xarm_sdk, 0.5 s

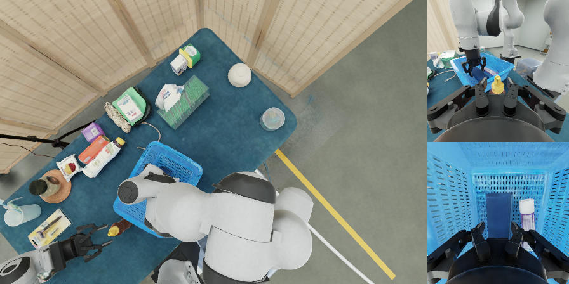R 378 58 36, 0 0 -100, -92 -38 0, 66. L 328 303 156, -32 -89 -34, -94 34 0, 50. Camera 288 -201 1016, 8 -6 -99, -62 -79 0
right.set_servo_cartesian([377.8, 58.4, 35.6, 179.8, 0.2, -67.5])
right.set_gripper_position(661)
left.set_servo_cartesian([328.2, 303.5, 156.3, 179.6, -70.4, -109.4])
left.set_gripper_position(502)

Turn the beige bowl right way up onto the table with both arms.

right.set_servo_cartesian([378.8, 51.4, 143.2, 179.9, 0.3, -68.0])
right.set_gripper_position(659)
left.set_servo_cartesian([338.9, 313.8, 214.1, 179.5, -70.2, -109.2])
left.set_gripper_position(504)
